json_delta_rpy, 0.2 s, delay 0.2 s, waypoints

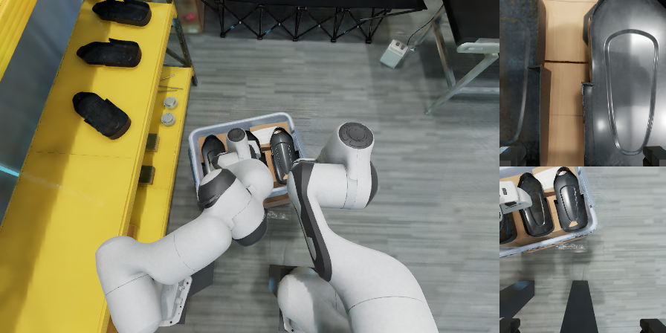R 323 -254 343, -2 -2 -100, 0 -100 2, 78. L 524 27 -102, -2 -1 -100, 29 -96 0, 78. Camera 72 -49 1120, 33 2 -94, 6 -100 0

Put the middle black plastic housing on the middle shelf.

{"left": {"position": {"x": 1.4, "y": -0.8, "z": -8.9}, "rotation": {"roll": 0.2, "pitch": -0.4, "yaw": 0.0}}}
